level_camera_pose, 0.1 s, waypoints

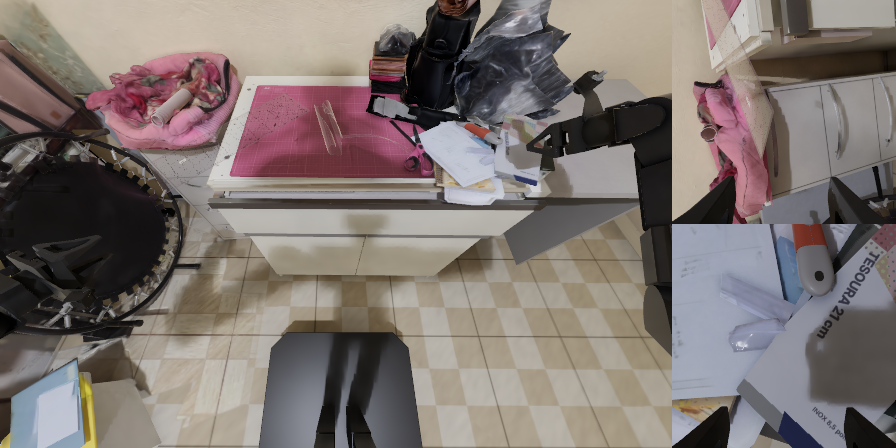R 473 354 415, -17 81 56, 96 0 30, 55. L -473 421 183, 30 41 86, -13 91 -39, 45. Base. Camera 483, 0 87 50, 100 -1 0
R618588354483581556596500530055 L382605296530541586487591461045 B500500500

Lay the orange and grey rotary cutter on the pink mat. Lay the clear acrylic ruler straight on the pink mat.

R619588354483580557596499529055 L382605296530541586488591461045 B510500500
